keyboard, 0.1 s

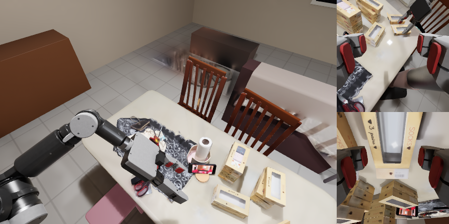R 473 991 -14, -11 93 34, -95 0 -30, 106. L 58 652 205, 71 66 -25, -6 -30 -95, 106. Base. Camera 1048, 0 75 66, 100 0 0

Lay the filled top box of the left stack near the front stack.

R> a1 r10 w13 x1
